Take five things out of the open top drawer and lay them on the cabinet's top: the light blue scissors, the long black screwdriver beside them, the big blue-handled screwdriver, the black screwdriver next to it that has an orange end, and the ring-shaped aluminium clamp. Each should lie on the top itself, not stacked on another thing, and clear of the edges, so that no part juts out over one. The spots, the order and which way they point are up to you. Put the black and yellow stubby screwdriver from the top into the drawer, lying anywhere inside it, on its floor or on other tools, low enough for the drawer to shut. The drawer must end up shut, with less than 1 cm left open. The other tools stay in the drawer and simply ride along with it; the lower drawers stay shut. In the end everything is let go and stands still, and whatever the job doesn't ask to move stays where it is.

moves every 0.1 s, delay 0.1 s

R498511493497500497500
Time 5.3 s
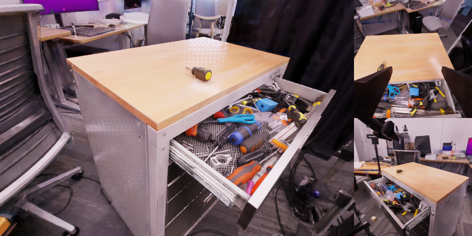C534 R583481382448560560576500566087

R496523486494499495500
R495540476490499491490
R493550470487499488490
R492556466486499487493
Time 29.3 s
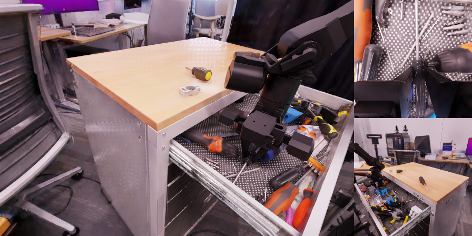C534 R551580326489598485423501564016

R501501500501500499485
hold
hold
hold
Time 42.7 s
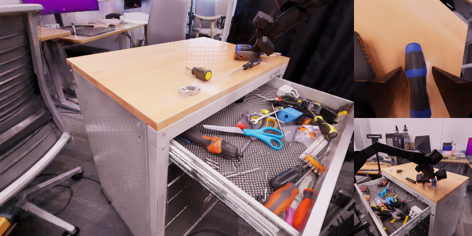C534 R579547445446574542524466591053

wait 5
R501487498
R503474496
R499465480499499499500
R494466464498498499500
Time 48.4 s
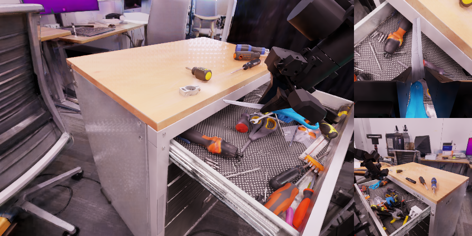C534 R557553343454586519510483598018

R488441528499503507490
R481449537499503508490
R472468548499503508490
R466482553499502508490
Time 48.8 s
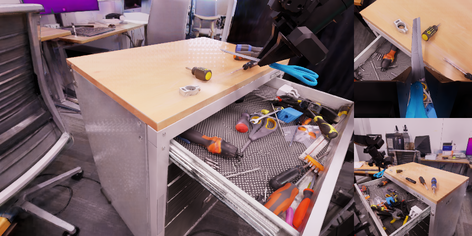C534 R552533352447582520515486598018

R463495556499502507490
R463498556500502507490
R463501557500503506490
R462501557499502507490
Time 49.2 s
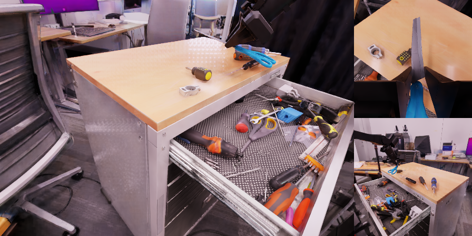C534 R537530374440577521520489597018

R464504554499502507490
R466506552499502506490
R476508538500502504490
R484508525500501503490
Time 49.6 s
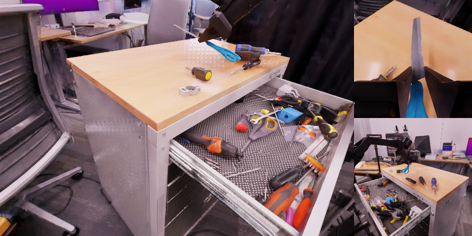C534 R522533398434572523525492597018

R492505511
R498501504
hold
hold
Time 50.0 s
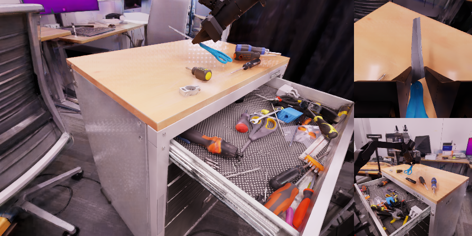C534 R519535403433570523526493596018

hold
hold
R499507500
R499515500
R500522500
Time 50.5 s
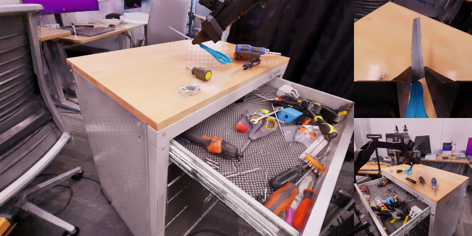C534 R519537403433570523525493596018

R500521500
R500520500
R500521500
R500521499
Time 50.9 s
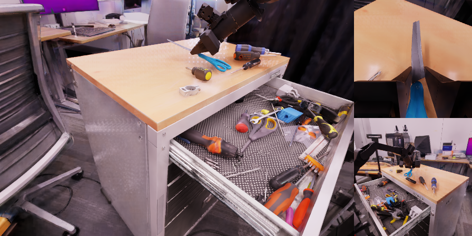C534 R519543403432570523525493596018

R500520499
R500512500499500500517
R500505500499500500517
R501502500500500500516
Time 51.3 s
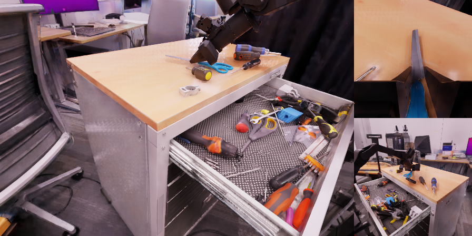C534 R519550402432570523525493597018

hold
hold
hold
hold
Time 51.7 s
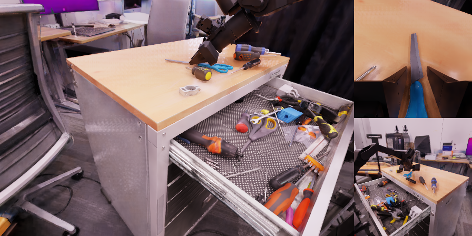C534 R519551402432570523525493597034

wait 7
R502487499
R504473497
R507470480497511498500
R509475463493522496500
R510486448490531494509
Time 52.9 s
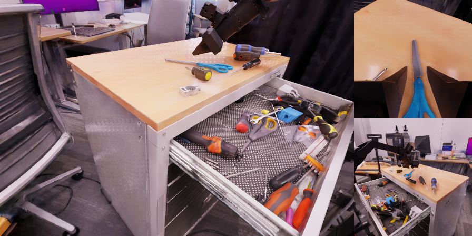C534 R521541397436572527534495594034

R510492443490534494509
R511494442490535493510
R512494443490534493500
R509493457493526495505
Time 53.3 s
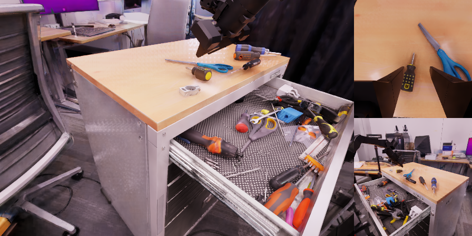C534 R523536373460581542572500570046

R506497470495518497500
R503499487498509498500
R501500496499503499500
hold
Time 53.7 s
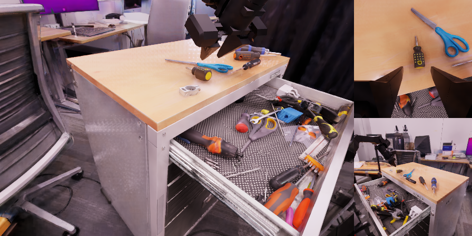C534 R525535362473585545586500552048

hold
hold
hold
R496507509500497500500
R492514518500494500500
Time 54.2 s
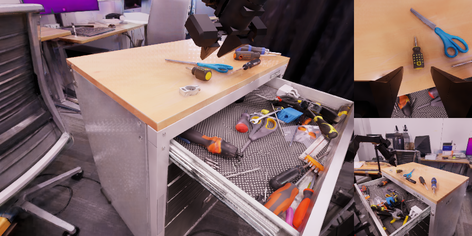C534 R525535363473585545585500552048

R492520520501494500506
R492521517501494500506
R495521509500496500500
R498519505
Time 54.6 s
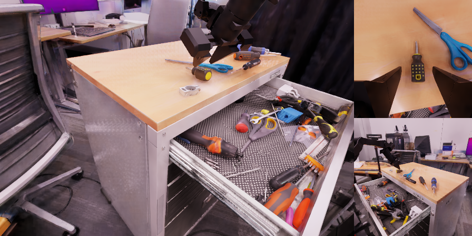C534 R522541370470585544582500558054

R499517502
R500515501
R500510500500500499460
R500504500500500499460
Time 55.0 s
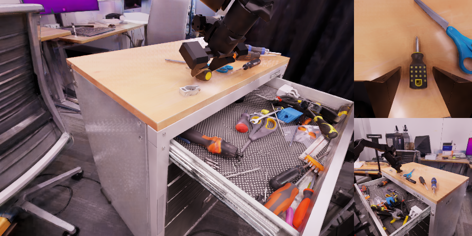C534 R522548371469585542580500560054

R500499500500500500460
R501500500500500500475
R500500500500500500476
R500500500500500500476
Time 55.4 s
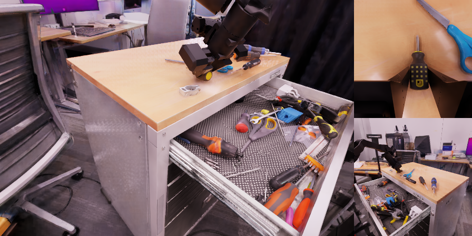C534 R522550371469585542580499560025

R500499500
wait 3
R500489500
R501477500
R509473490500498501490
R517478481500497500490
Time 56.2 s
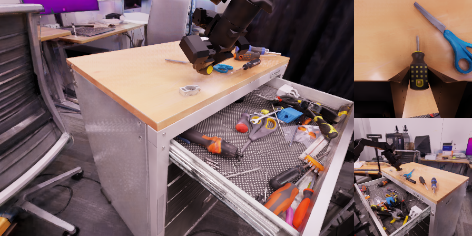C534 R523544370469585542580500560025

R528489466500494500490
R537498456500492500490
R541509453500491499490
R540514454500490500490
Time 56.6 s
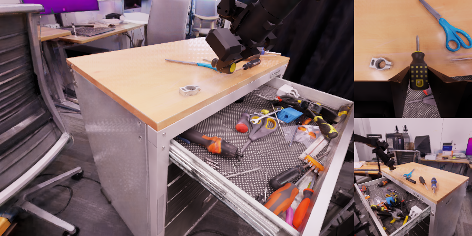C534 R535540357466585540575500566025

R536525456500490500490
R534532459500490500490
R530541464500491499490
R527546467500491500490
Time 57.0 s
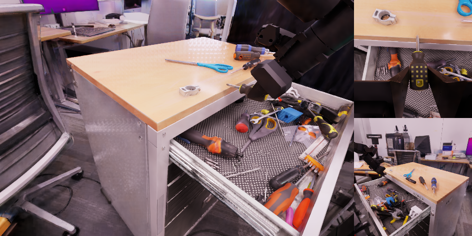C534 R550549340461585535565500576025

R524547470500491500490
R523546472500492500490
R516533480499494500490
R511523487499496500490
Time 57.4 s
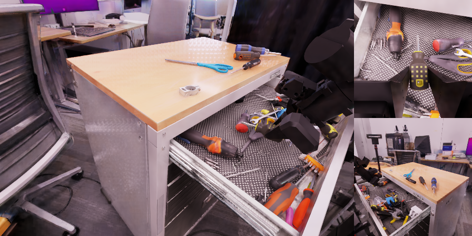C534 R560567328457585530556499583025

R505509494
R502503497
hold
hold
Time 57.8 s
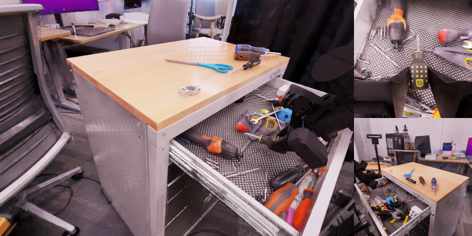C534 R562571326456585528554500584025

hold
R500507500
R499513500
R500516500
R500515500
R499514500
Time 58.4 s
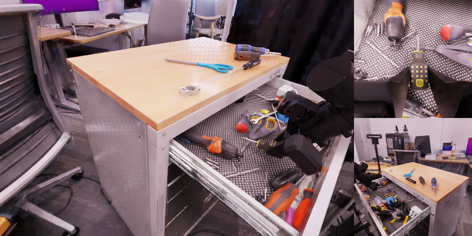C534 R562575326456585528554500584025

R500513501
R500508501501500500523
R500502500501500500523
R500500499500500500522
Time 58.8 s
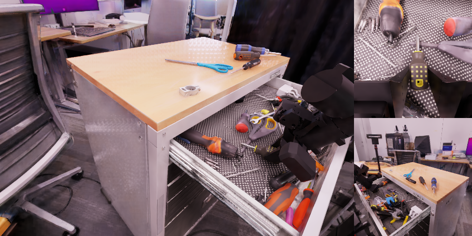C534 R562579326456585529554500584035

hold
hold
hold
hold
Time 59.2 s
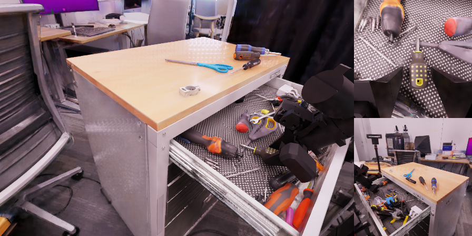C534 R562579326456585529554500584048

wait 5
R502487499
R503475499
R513466488497501495487
R525465478494502490487
R538470467489502484478
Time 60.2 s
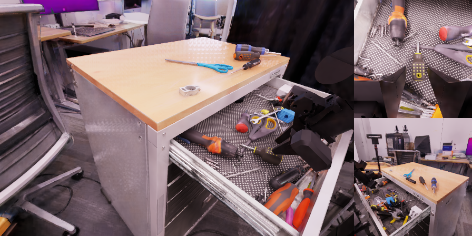C534 R563571324457586528554500584037

R545475461487503481483
R547488456491502487482
R546499455496501494500
R534520468499500498489
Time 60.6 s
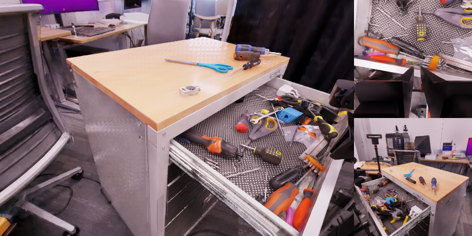C534 R582560307479596516557499582006

R521534480
R508535493
R501527499
R499514502
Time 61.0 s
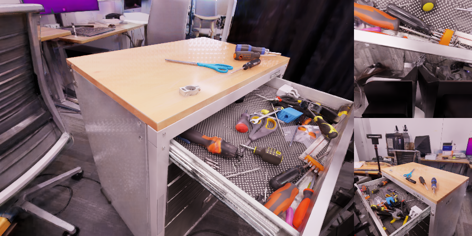C534 R590570300479597515557499582000

R500504501
hold
hold
hold
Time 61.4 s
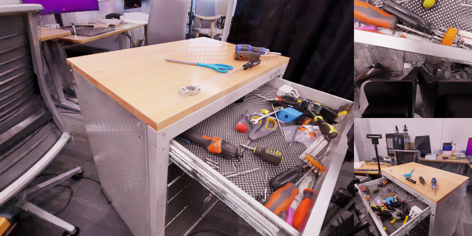C534 R590574300479597516557499582000

R495500505
R490500510
R486500514
R486500514500500502500
R480500522503499505500
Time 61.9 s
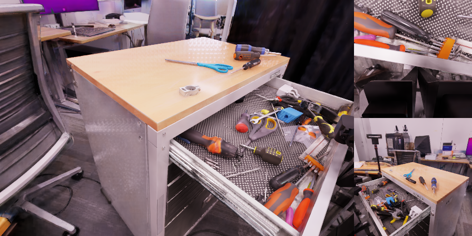C534 R586574304480597515557499582000

R473499531506499508500
R469499536507499509500
R468498537507499510500
R469498538507499509500
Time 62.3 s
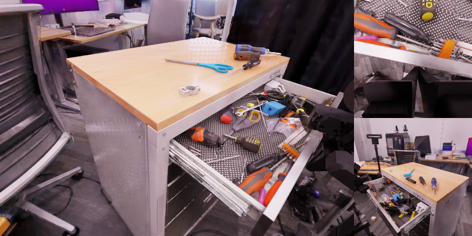C534 R576574315470593519555501584000

R469498538507499509500
R469497538507499510500
R468497538507499510500
R468497538507499509500
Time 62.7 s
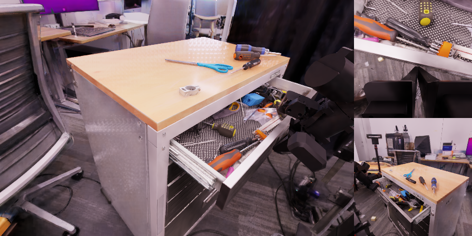C534 R565575327460588524553501585000

R468496537507500509500
R470496537507500510500
R470496537507499510500
R476497530505500507500
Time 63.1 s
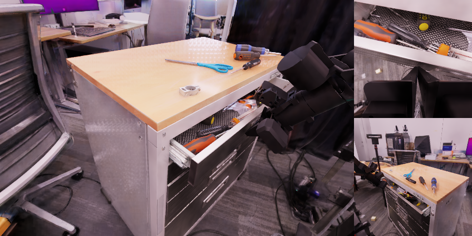C534 R551575342447579530551501586000

R483496523503501504500
R488497516
R488498514
R489498514
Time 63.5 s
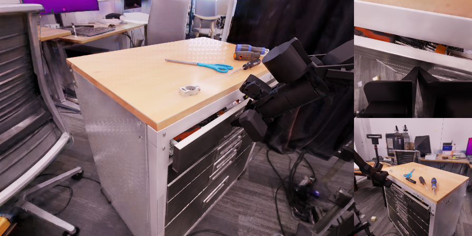C534 R545575350444576533551500586000

R489498513
R493498508
R498498505
R499498502
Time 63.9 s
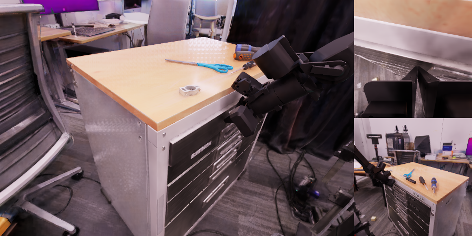C534 R542575354444576533551500586000

R500498502
R500498501
R499498501
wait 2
R507496495500500501514
R514493489500500500513
R523483482500500500540
R530477475500499499525
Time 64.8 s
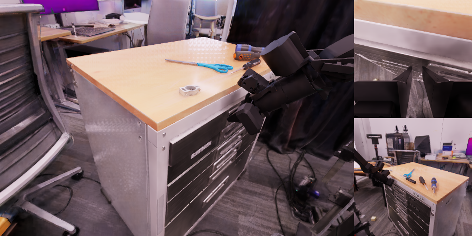C534 R545572352443574534551500586021

R530471477500500499540
R526469480499500499522
R518476486499500499522
R513486490499500499506
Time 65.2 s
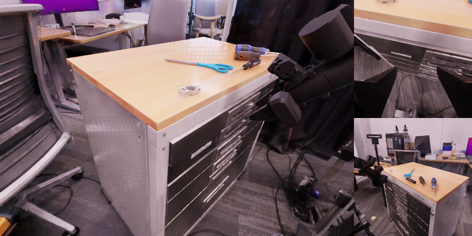C534 R555559344443575534551500586070

R506495495500500500505
R502499497
R501502499
R501503499
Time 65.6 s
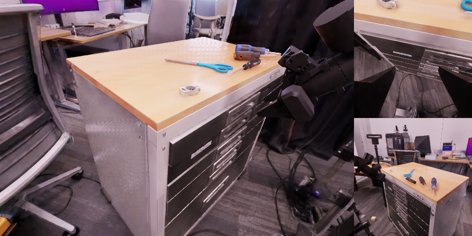C534 R557556343443574535551500586076

R501502499
R501502498
R501502499
hold
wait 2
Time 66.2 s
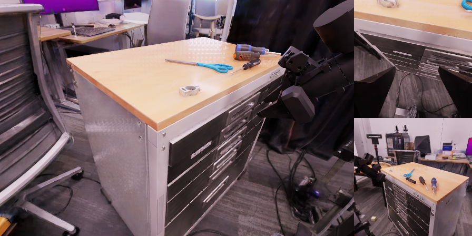C534 R557557342443574535551499586076

hold
hold
hold
hold
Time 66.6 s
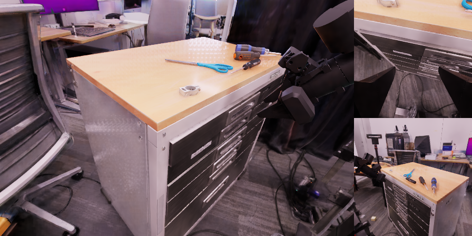C534 R557557342443574534551500586075

hold
hold
hold
hold
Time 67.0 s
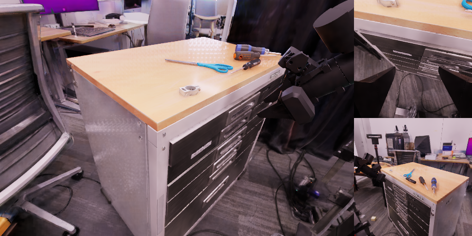C534 R557557342443575534551500586075

hold
hold
hold
hold
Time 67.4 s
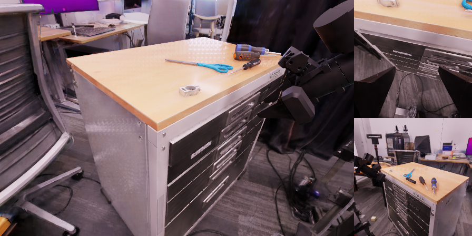C534 R557557342443575534551500586075

done
